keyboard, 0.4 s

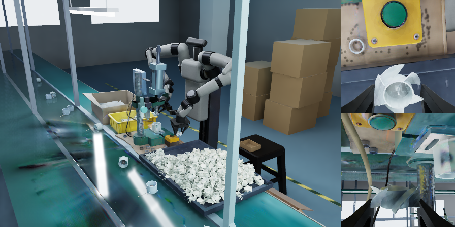R -101 672 1879, -56 64 -52, 67 0 -74, 41. L 46 715 1627, -11 96 24, 90 0 44, 42. Camera 823, 0 34 94, 100 0 0

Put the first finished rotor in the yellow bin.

R> a22 r1 w43 i4 e3 l4 x5 L> a20 f2 w42 i1 e1 l1 x4
